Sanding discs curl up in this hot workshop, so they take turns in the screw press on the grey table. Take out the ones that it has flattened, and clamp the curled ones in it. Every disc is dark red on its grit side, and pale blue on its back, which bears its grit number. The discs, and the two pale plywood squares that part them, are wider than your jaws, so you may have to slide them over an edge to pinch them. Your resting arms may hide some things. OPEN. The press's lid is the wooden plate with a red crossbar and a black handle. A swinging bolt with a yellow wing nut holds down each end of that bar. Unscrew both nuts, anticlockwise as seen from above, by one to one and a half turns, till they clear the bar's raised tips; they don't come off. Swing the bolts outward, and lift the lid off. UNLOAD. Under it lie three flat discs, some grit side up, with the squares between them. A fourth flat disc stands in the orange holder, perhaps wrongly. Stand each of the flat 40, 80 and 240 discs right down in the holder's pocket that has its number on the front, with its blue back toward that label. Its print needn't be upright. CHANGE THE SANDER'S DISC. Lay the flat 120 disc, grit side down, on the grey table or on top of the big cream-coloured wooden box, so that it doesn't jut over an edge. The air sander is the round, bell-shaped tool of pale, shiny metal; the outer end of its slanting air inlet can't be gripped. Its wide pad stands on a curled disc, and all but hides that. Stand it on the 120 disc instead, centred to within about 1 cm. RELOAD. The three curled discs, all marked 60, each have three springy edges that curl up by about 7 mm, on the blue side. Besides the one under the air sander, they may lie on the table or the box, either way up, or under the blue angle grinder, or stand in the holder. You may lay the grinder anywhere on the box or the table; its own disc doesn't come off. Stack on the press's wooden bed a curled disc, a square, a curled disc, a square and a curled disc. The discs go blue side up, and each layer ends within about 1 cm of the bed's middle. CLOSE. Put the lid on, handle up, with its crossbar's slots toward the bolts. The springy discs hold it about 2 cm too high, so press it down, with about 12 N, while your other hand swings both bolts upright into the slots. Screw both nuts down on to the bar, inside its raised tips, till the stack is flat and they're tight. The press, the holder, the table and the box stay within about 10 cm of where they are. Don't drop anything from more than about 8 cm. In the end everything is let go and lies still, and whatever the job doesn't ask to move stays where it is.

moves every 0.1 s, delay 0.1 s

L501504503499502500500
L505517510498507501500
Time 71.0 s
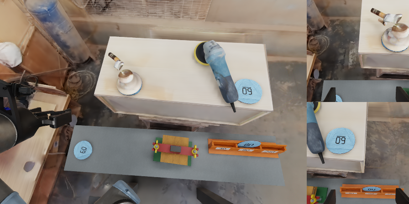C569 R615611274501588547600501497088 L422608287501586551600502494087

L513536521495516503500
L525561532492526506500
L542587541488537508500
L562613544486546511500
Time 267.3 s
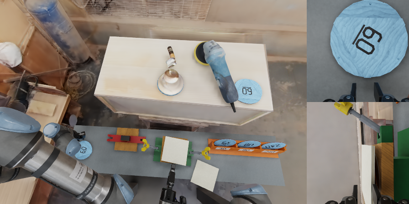C569 R517735247523507597499600493027 L365768287500600499405500468030

R500498500
hold
hold
hold
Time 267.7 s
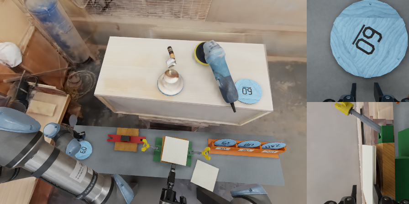C569 R517735247523507597498600493028 L365768287500600499405500468030

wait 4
R504506493499501500500
R517521476499504500500
R535539455498509500500
R553555439498512500500
R562561432498514500500
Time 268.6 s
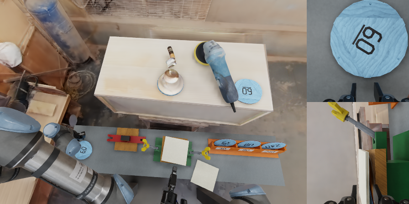C569 R520738243526508596497600492028 L365768287500600499405500468030

R557554441498512500500
R542539458498509500500
R527524475499506500500
R515513487499503500500
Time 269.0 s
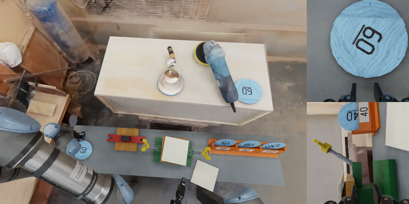C569 R533751228536510593496599491028 L365768287500600499405500468030

R507506494
R504503497
R502502499
hold
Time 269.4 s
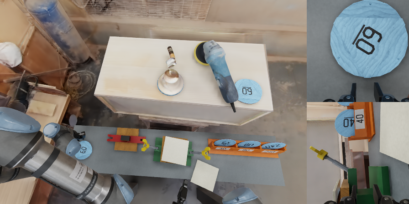C569 R536753226537511592495599490028 L365768287500600499405500468030

hold
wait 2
R506505496500501500500
R520518484500504500500
R540535471500507500500
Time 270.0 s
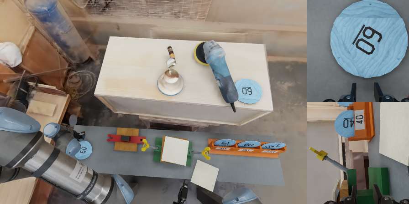C569 R537754226538511592496599490028 L365768287500600499405500468030

R558548461500510500500
R566554459500511500500
R560547465500510500500
R544534476500507501500
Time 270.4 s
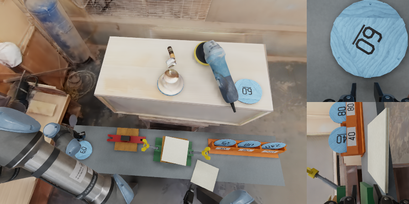C569 R549764218544511589496599490028 L365768287500600499405500468030

R527521485500505501500
R514512492
R506506495
R502503497
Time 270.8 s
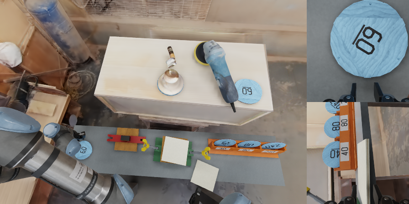C569 R557770214548511587495599491028 L365768287500600499405500468030

R500502498
hold
hold
hold
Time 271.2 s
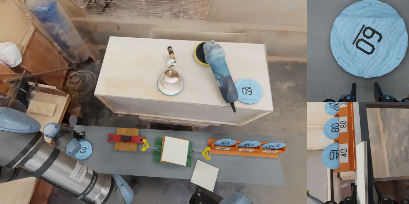C569 R557770213549511587494599491028 L365768287500600499405500468030

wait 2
L497503498500500500536
L495506497500500500536
L495507497500500500536
L495507498501500501536
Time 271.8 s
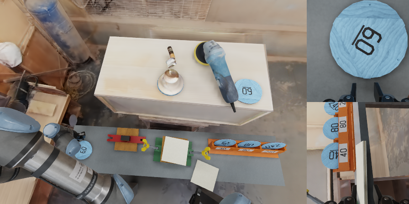C569 R557771213549511587494599491028 L365768287501600499405500468034

L497508499501500501526
L498510499501500500511
L499512499
L499513500
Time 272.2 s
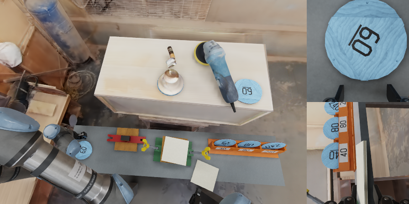C569 R557771213549511587494599491028 L364770286500600500405500468066

L499511500
L499508500
L500505494
L502503488
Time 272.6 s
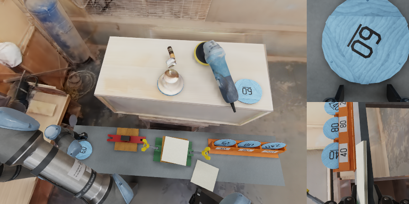C569 R557771213549511587494599491028 L364773286501600500405500468066

L502502489
L502501485
L501501482
L500501479
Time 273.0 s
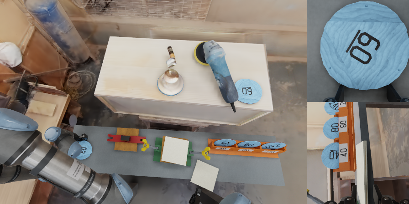C569 R557770213549511587494599491028 L364773284500600500405500468066

L500501481
L499501480
L499500479
L499500478
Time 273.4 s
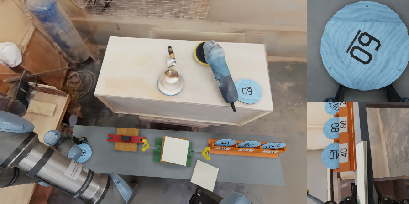C569 R557770213549511587494599491028 L364773279500600500405500468066

L499500476
L499500476
L499500475
L498500475
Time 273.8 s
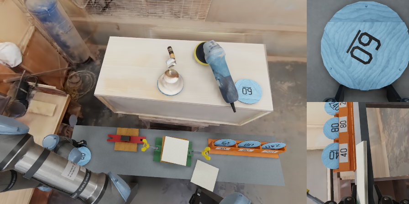C569 R557770213549511587494599491028 L364773274500600500405501468066

L498501475
L498501475
L499501479
L499500479
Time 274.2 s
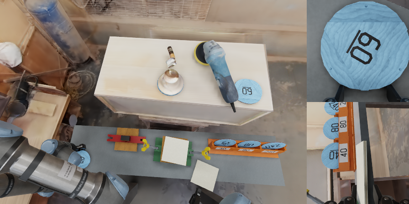C569 R557770213549511587494599491028 L363773268500600500405501468066

L499500479
L499500479
L499500482
L500500483
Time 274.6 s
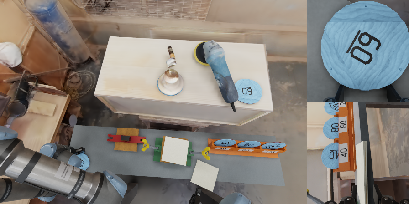C569 R557770213549511587494599491028 L363773263500600500405501468066

L500500484
L500500487
L500500491
L500501494
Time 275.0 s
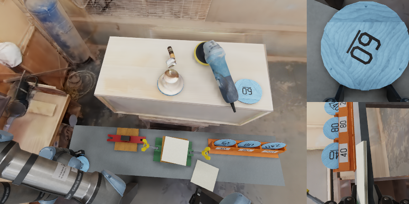C569 R557770213549511587494599491028 L363773259500600500405501468066

L499495498
L499489501
L499483503
L498478504
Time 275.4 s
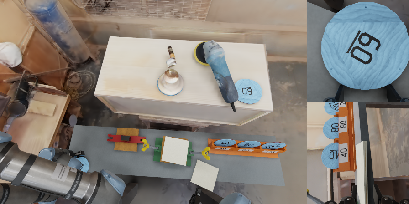C569 R557770213549511587494599491028 L363773258501600500405501468066

L499481504
L499482504500501501462
L499484503500501501462
L500488503500500501462
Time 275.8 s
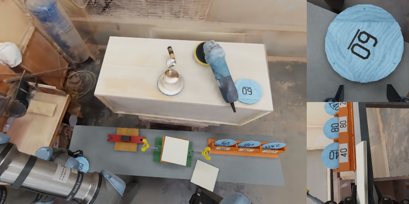C569 R557770213549511587494599491028 L363768259500600500405500468066

L500492502
L500495502500500500472
L500497501500500500487
L500498501
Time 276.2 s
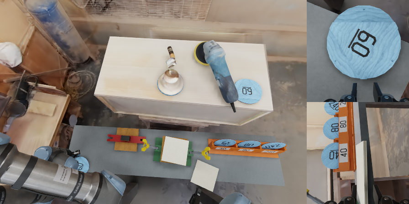C569 R557770213549511587494599491028 L363766259500600500405500468028

hold
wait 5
L498501495500499498500
L495501483501497493500
L491500466503493486500
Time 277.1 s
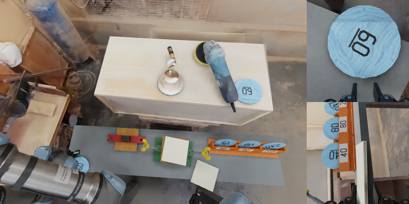C569 R557770213549511587494599491028 L363765259501600500405500468028

L488497449507489479500
L487492436511485474500
L489486431516481472500
L491481433520480473500
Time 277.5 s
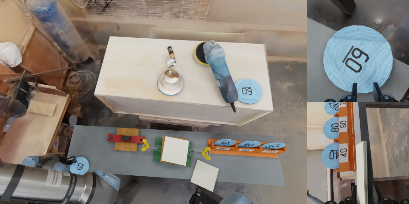C569 R557770213549511587494599491028 L360765249516599505409516461028

L493479441521480477500
L495481455518483484500
L497486471513488490500
L498491483508493495500
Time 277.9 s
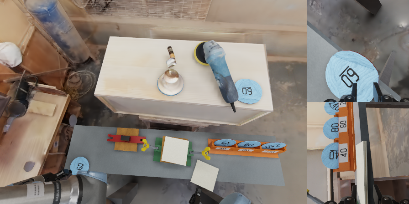C569 R557770213549511587494599491028 L359761234533592524422540452028

L499495491504496497500
L499497495
L500499498
L499499499
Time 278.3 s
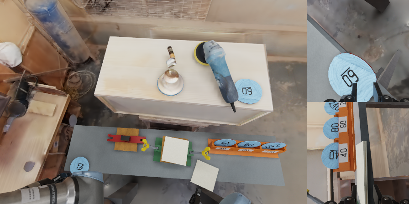C569 R557770213549511587494599491028 L359759231535589530426545451028

hold
hold
L501504498502498498500
L508514493508493490500
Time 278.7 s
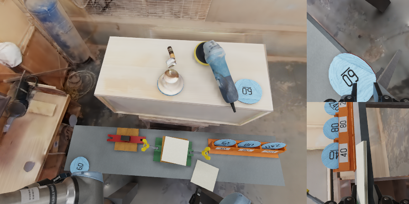C569 R557770213549511587494599491028 L358759231535589530426546451028

L516525488517484480500
L523534486527474470500
L525535487538464464500
L520531489545456462500
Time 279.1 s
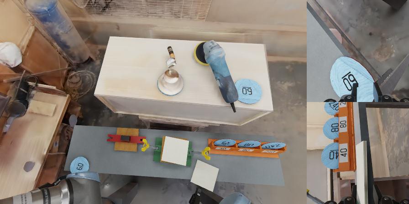C569 R557770213549511587494599491028 L361764229542579544439561449028

L512523492548452464500
L502515494545453470500
L497509496536461478500
L495505497524473486500
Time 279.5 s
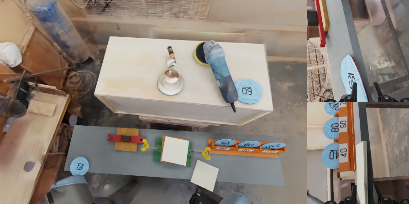C569 R557770213549511587494599491028 L365770226537542583479591463028

L496502499514483492500
L498501500507491496500
L500501501504496498500
hold
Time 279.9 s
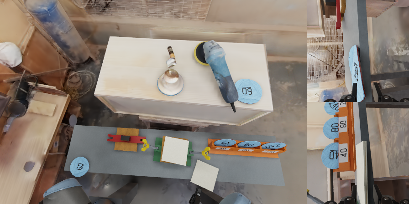C569 R557770213549511587494599491028 L363771225524526594493597475028

hold
hold
hold
hold
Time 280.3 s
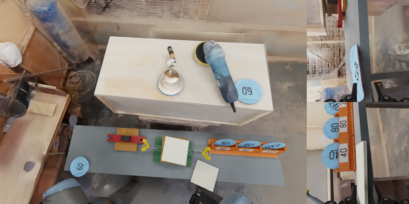C569 R557770213549511587494599491028 L364771226523524594494597477028

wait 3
L501500505
L502500510
L503500514
L504500517
L505500519
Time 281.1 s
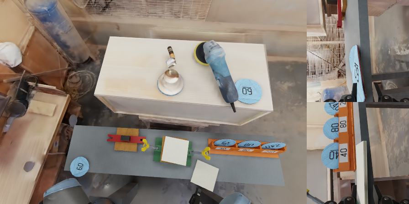C569 R557770213549511587494599491028 L364771227523524594494597477028

L505499519
L504499516
L504499515
L503500514
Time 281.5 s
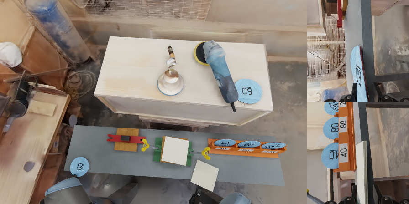C569 R557770213549511587494599491028 L365771232523524594494597477028

L503500511
L502500508
L501500505
L501500503
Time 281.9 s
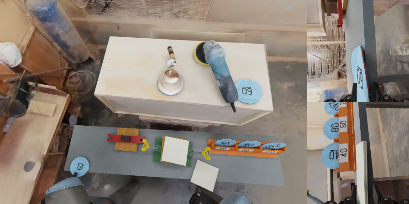C569 R557770213549511587494599491028 L366771234523524594494597477028

hold
L500499501500500499472
L500499500500500500472
L500499500500500500472
